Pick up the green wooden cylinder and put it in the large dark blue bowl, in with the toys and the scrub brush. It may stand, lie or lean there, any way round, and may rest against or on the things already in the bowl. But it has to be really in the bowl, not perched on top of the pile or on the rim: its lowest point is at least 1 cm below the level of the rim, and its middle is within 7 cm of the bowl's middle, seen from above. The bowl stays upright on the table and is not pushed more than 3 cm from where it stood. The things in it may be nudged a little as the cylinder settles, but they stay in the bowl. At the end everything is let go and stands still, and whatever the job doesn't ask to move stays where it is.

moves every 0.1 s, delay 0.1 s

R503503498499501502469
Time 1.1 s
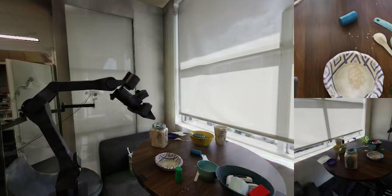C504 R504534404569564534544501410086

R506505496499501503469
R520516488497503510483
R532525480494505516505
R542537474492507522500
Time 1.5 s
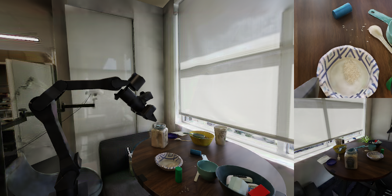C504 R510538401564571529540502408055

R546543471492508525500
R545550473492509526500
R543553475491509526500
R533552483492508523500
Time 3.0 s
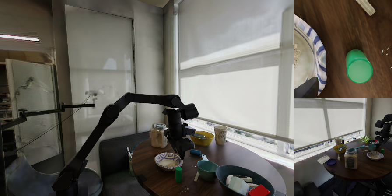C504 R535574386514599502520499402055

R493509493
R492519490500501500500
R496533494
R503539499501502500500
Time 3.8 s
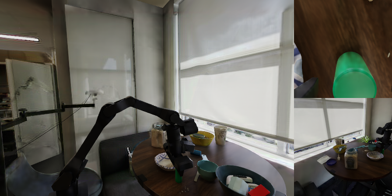C504 R534592383514599502518500402055

R500503500
hold
hold
hold
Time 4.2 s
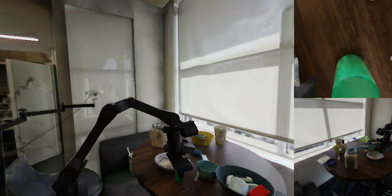C504 R534592383514599502518500402055

hold
R500500501500499500460
R500500500500500500460
R500500500500500500460
R500500500499500501476
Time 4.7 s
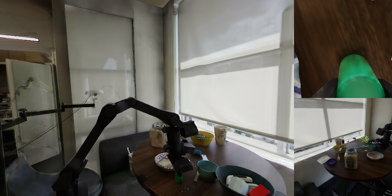C504 R534593383514599502518500402025

R500500500500500500477
R501500500500500500477
hold
R500495500
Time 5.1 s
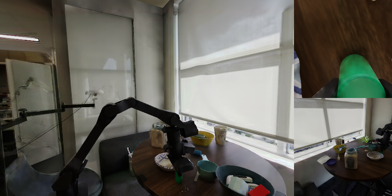C504 R534593383514599502518500402024

R500491499
R503473499500503494490
R506456499500506488490
R519444495499512479490
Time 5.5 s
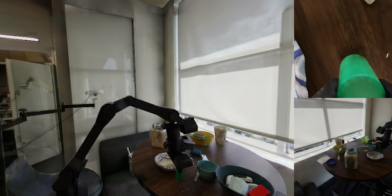C504 R535586383518598502516499401024

R531441492499515472490
R548453488499517468490
R558467485500517468490
R557485486500515472490
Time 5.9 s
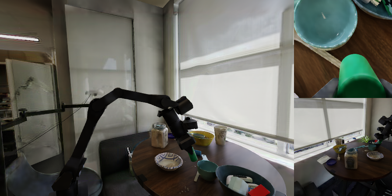C504 R553565379558581492491496400024

R552496486499514476490
R533502491499509485490
R517503496500505492490
R506500499500501497490
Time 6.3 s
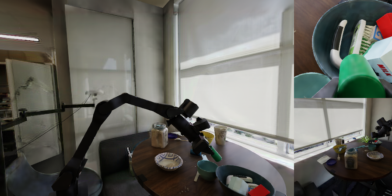C504 R568565376574566483478499402024

R502500500
hold
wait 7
R505500499
R510500498500500499490
